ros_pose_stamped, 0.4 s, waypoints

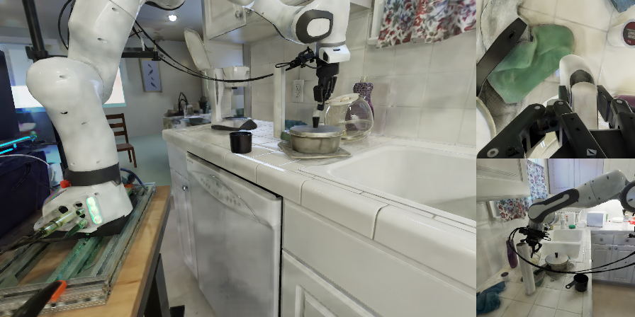R 722 205 132, 12 32 -94, 76 59 29, 29. Camera 285 -617 198, 13 95 -28, 99 -15 -3
pose: {position: {x: 0.7220, y: 0.2053, z: 0.1324}, orientation: {x: -0.421, y: -0.890, z: -0.171, w: 0.014}}
gripper: {position: 0.0294}

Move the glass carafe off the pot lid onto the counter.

pose: {position: {x: 0.7251, y: 0.2029, z: 0.1380}, orientation: {x: -0.413, y: -0.892, z: -0.182, w: 0.007}}
gripper: {position: 0.0000}
